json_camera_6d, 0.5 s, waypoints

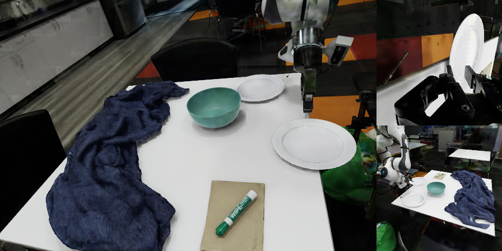R 333 -51 667, -8 98 -18, -36 -19 -91, 28. Camera 465, -22 -78 -59
{"arm": {"position": [0.333, -0.051, 0.667], "rotation": [0.932, 0.007, -0.364, -0.355, -0.194, -0.914], "gripper": 0.028}}

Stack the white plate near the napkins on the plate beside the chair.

{"arm": {"position": [0.334, -0.040, 0.676], "rotation": [0.931, 0.008, -0.365, -0.357, -0.192, -0.914], "gripper": 0.028}}
